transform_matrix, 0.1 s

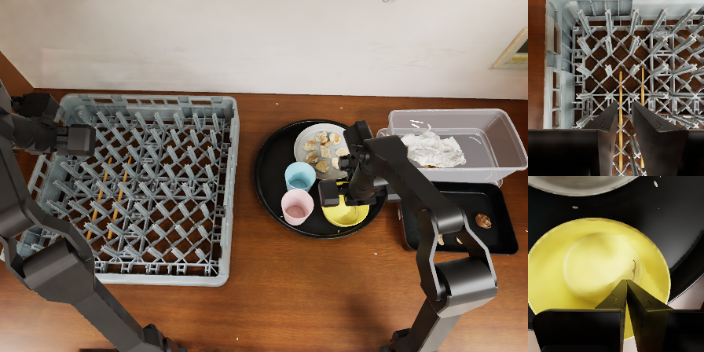R 353 -182 47, -2 -4 -100, 6 -100 3, 0. L 434 477 200, 38 0 -92, -3 -100 -1, 13. Camera 56 40 805, 44 0 -90, 0 -100 -1
right matrix: 0.998 0.062 -0.020 0.353 0.061 -0.997 -0.035 -0.182 -0.022 0.034 -0.999 0.047; gripper: 0.000
left matrix: 0.923 -0.034 0.383 0.434 -0.037 -0.999 0.000 0.477 0.383 -0.014 -0.924 0.200; gripper: 0.013

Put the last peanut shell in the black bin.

right matrix: 0.999 0.022 -0.040 0.355 0.022 -1.000 0.007 -0.186 -0.040 -0.008 -0.999 0.041
left matrix: 0.924 -0.035 0.382 0.434 -0.038 -0.999 0.000 0.477 0.381 -0.015 -0.924 0.200
